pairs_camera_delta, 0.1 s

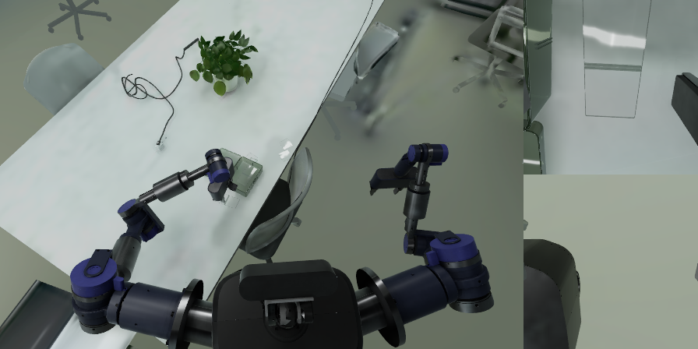R 502 72 1274, 3 45 89, 100 -6 -1, 90. L -151 77 1333, 4 46 89, -34 84 -42, 75. Camera 1286, -2 -47 -88

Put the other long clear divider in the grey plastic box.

R: position x=+2 y=+1 z=+0 rotation rx=-0.1 ry=+0.1 rz=+0.0 | L: position x=-8 y=+8 z=+1 rotation rx=-0.9 ry=+1.1 rz=+4.0 grip=+1
